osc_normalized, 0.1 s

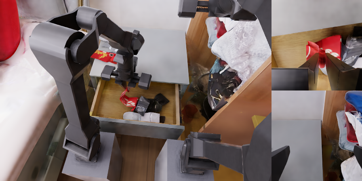R 353 -159 615, 77 -1 -64, -1 -100 1, 86. L 269 76 314, -1 0 -100, -16 -99 0, 7. Camera -108 0 879, 55 6 -84, 11 -99 0

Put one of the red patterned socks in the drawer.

[0.000, 0.000, 0.000, 0.000, 0.000, 0.000, -0.99, -0.011, 0.004, -0.038, -0.001, 0.013, 0.002, 1.00]
